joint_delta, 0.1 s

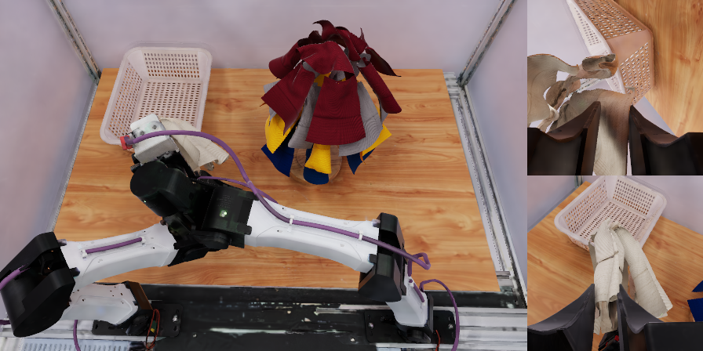R joints 79 117 121 -20 51 4, 237 204 339, 88 44 -19, 46 -87 15, 19. L joints -55 72 35 -4 -50 71, 286 163 153, 90 4 -44, -43 23 -87, 26. Camera -161 -6 962, 50 3 -87, 3 -100 -2

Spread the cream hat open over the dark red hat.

R500500500500500500481 L498492500520511513501
